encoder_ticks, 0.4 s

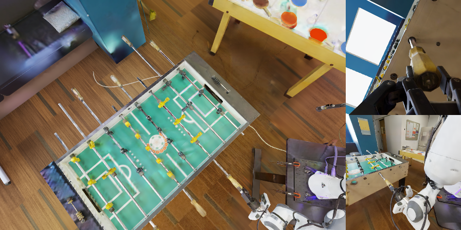R joints 41 53 -3 -119 -100 93 56, 558 106 72, 76 -65 1, -27 -33 -91, 37. Camera 1045 -2 1396, 4 -25 -97, -99 -16 0
2513,2653,2017,694,905,3107,2680,37

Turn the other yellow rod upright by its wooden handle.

2503,2644,2038,680,891,3091,3328,0
